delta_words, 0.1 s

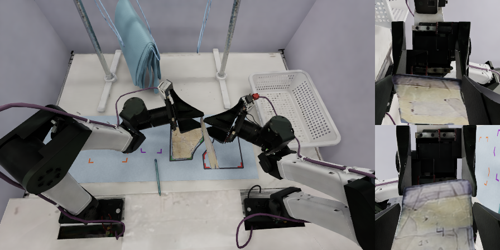R 77 493 246, -89 0 46, 5 99 9, 86. L 46 494 268, 97 -6 24, -4 -100 -8, 79. Camera 692, 2 90 44, 100 -3 0

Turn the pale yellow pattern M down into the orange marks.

R right 0 open 5 L right 0 close 40
